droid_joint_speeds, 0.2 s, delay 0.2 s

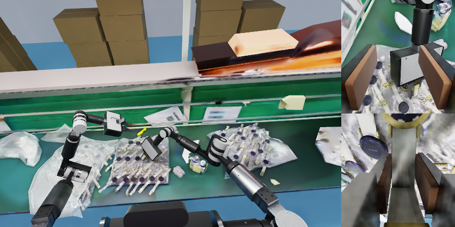R joints -17 110 17 -28 91 68 89, 531 138 58, -10 55 -83, -77 -57 -29, 17. L joints -150 -82 120 -100 -70 93 13, 578 162 352, 16 -76 -63, -98 -20 0, 34. Camera -58 -39 1146, 68 -3 -73, -7 -100 -2

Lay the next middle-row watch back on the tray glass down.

[-0.10, 0.02, 0.30, 0.02, -0.33, 0.06, -0.03, 0.86, 0.00, 0.00, 0.00, 0.00, 0.00, 0.00, 0.00, 0.54]
